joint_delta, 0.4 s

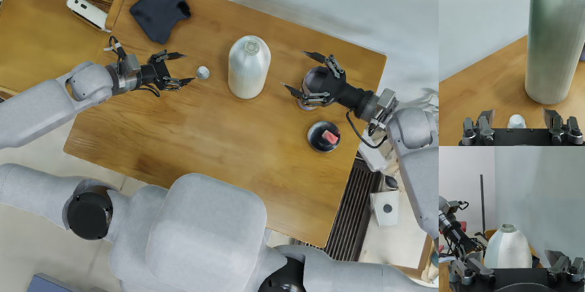R joints -105 -23 60 106 93 14 -47, 454 -83 1038, 20 96 -18, 98 -21 1, 87. L joints 130 -2 -83 -128 -73 23 10, 426 176 850, 55 -59 -59, -73 -69 1, 66. Camera 61 -43 2171, 14 5 -99, 34 -94 0

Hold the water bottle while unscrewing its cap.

done
